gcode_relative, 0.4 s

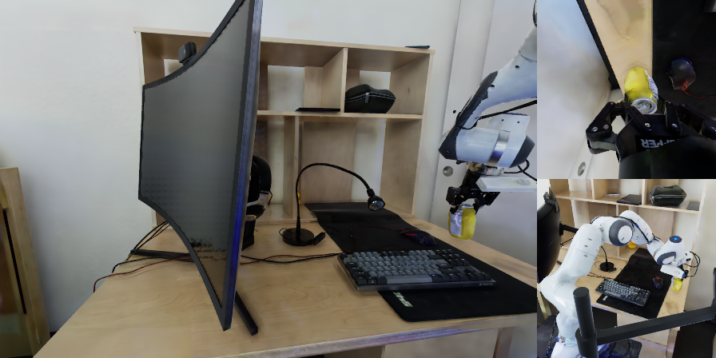R 635 -393 120, 33 -12 -94, 30 95 -2, 62. Camera 21 417 362, 97 -16 -17, -16 -99 1

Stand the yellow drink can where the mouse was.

G91 G1 X-46.2 Y-1.9 Z0.3 A0.0 B0.1 C0.0 S61.2
